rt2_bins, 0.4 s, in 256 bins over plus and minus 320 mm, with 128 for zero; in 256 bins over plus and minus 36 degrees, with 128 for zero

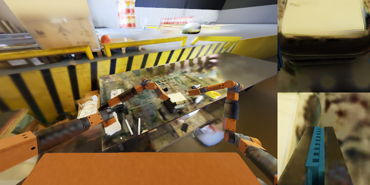R 608 -464 193, 56 29 -77, 39 -92 -7, 0. L 559 -244 208, 19 -71 -68, -97 -26 1, 64. Base. Camera 59 -1 704, 74 1 -67, 0 -100 -2

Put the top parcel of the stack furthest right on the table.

0 128 128 128 128 128 128 255 128 128 128 128 128 128 68 131 135 134
